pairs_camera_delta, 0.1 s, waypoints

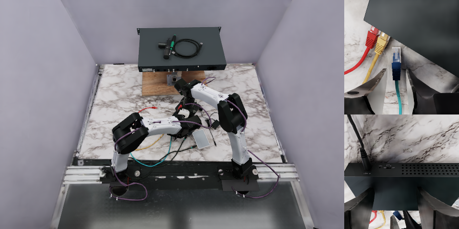R 70 9 1020, 0 46 89, 81 52 -27, 59. L 3 100 979, -18 -5 98, 94 27 19, 28. Camera 933, 0 -49 -87

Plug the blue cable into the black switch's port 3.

R: position x=+11 y=+2 z=+10 rotation rx=+0.1 ry=+1.0 rz=-1.0 grip=+1 | L: position x=-1 y=+0 z=+0 rotation rx=-0.1 ry=-0.5 rz=-0.2 grip=+1
